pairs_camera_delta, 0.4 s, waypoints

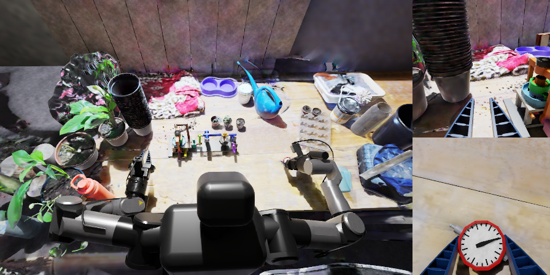R 469 140 1232, -15 2 99, 95 -28 15, 54. L -303 76 1094, 6 -83 56, 100 8 1, 19. Camera 1154, 1 -51 -86

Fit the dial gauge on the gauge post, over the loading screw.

R: position x=+0 y=-22 z=-39 rotation rx=-0.1 ry=+0.0 rz=-0.1 grip=-40 | L: position x=+0 y=+0 z=+0 grip=-1
